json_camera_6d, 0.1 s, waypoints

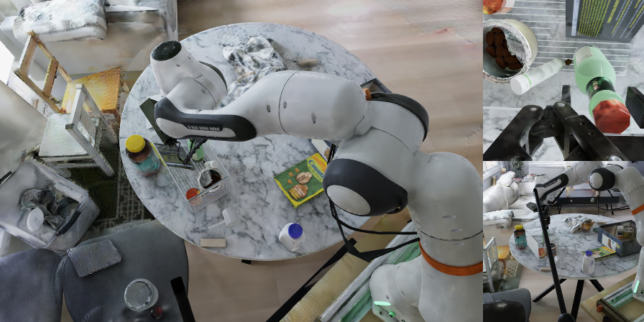R -150 -78 962, 3 47 88, -55 -73 40, 57. Camera 971, 0 -45 -89
{"arm": {"position": [-0.150, -0.078, 0.962], "rotation": [-0.837, 0.495, -0.232, -0.546, -0.733, 0.404], "gripper": 0.057}}

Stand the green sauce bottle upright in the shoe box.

{"arm": {"position": [-0.153, -0.079, 0.965], "rotation": [-0.837, 0.489, -0.244, -0.546, -0.746, 0.382], "gripper": 0.004}}
